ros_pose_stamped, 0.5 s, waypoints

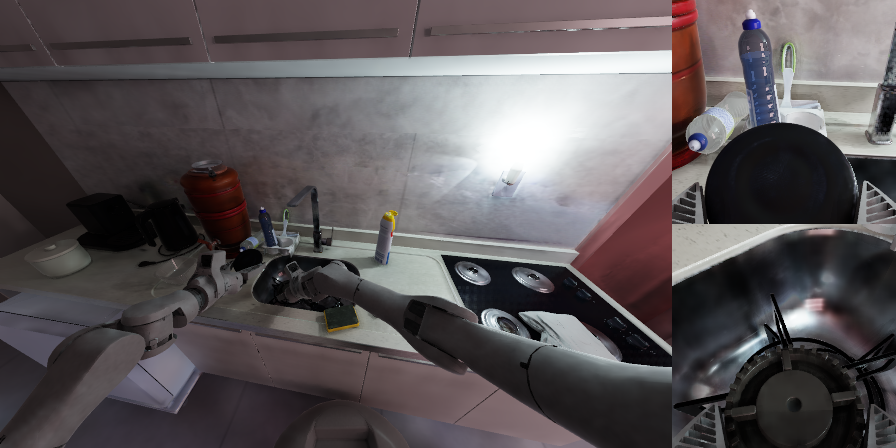R 588 223 -32, 50 43 -75, 65 -76 0, 99. L 542 339 172, 89 -7 -44, -7 -100 0, 105. Base. Camera 53 26 660, 84 -1 -54, 0 -100 0
right_pose: {position: {x: 0.5883, y: 0.2234, z: -0.0324}, orientation: {x: -0.878, y: -0.327, z: -0.329, w: 0.122}}
right_gripper: {position: 0.0992}
left_pose: {position: {x: 0.5417, y: 0.3386, z: 0.1716}, orientation: {x: 0.849, y: -0.031, z: 0.528, w: 0.019}}
left_gripper: {position: 0.1054}
base: {forward: 0.0000, left: 0.0000, turn_left: 0.000}

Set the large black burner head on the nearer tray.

right_pose: {position: {x: 0.5876, y: 0.2224, z: -0.0130}, orientation: {x: -0.879, y: -0.326, z: -0.327, w: 0.121}}
right_gripper: {position: 0.0905}
left_pose: {position: {x: 0.5416, y: 0.3387, z: 0.1714}, orientation: {x: 0.849, y: -0.031, z: 0.527, w: 0.019}}
left_gripper: {position: 0.0949}
